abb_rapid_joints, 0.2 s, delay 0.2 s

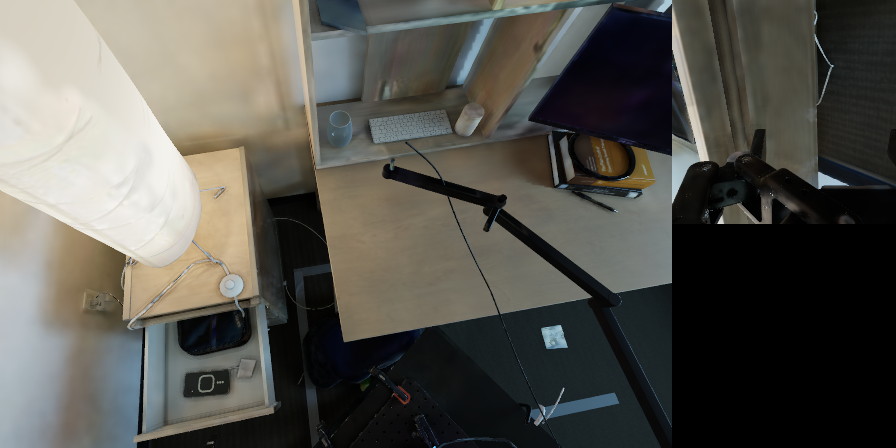R joints 70 64 -16 -107 -67 149 74, 393 351 -123, 57 -36 -74, -56 49 -67, 88. Camera 324 -60 981, 26 -27 -93, -71 -70 0
MoveAbsJ [70.1,64.2,-15.7,-107.1,-66.7,149.0,74.0], vmax, fine, tool0;
g_MoveTo 87.8;

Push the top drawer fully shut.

MoveAbsJ [64.7,71.8,-12.3,-97.0,-61.1,144.6,64.8], vmax, fine, tool0;
g_MoveTo 87.6;
